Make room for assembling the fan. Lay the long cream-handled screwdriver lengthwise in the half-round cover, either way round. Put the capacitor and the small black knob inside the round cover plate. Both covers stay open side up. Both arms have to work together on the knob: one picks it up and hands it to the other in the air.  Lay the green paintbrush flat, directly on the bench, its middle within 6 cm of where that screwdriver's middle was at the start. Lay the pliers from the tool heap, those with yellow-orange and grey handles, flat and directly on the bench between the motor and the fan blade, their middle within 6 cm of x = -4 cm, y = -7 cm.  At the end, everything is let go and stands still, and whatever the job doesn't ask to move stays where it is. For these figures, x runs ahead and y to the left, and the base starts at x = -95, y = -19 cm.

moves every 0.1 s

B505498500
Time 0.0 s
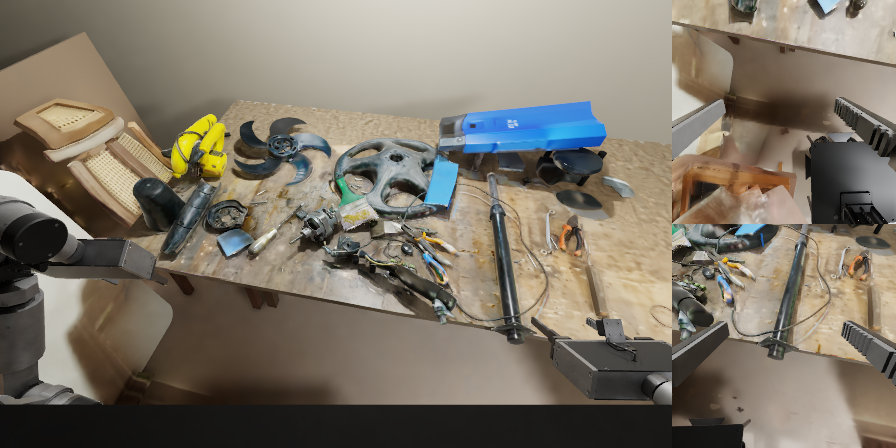C549 R603645309503563577600498498092e614622185 L401643331500595530600501498092e393627272 E500548

R502500501 L498501500 B509497499
R502500501 L498501500 B514495499
R503500501 B516493499
R503500501 B517493498
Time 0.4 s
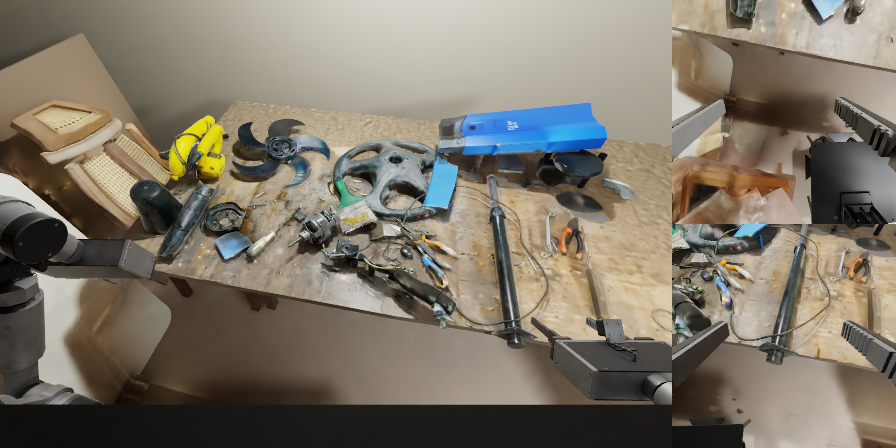C549 R604638314502563577600498499092e617615190 L402636333500595530600501499092e394620274 E500548

R503500501 B517493498
B517493498
B517493498
B517492498
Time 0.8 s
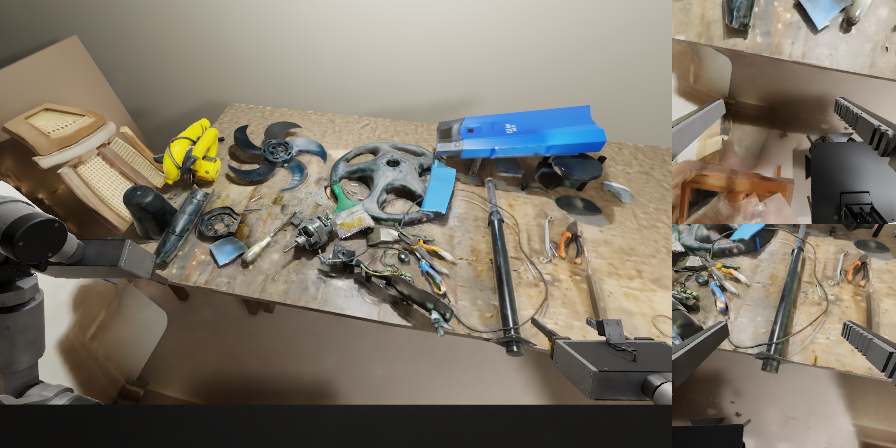C549 R605642316502563577600498499092e617619191 L402640334499595530600501499092e395624275 E500548

B517492498
B517492498
B517493498
B517493498
